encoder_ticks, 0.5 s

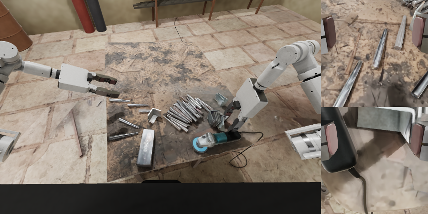R joints 148 -66 57 72 -131 113 -61, 484 -411 83, -1 7 -100, 99 -12 -2, 101. L joints -126 -59 110 -78 -86 78 60, 658 271 197, 24 -78 -57, -96 -29 -1, 102. Torso joints 362. Base. Camera 65 2 812, 59 0 -81, -1 -100 0
3732,1299,2693,2862,560,3338,1351,101,611,1381,3303,1163,1064,2931,2736,102,362,0,0,2048

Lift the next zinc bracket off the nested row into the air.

3715,1298,2709,2906,558,3361,1440,101,611,1381,3303,1163,1064,2931,2736,102,362,0,0,2047
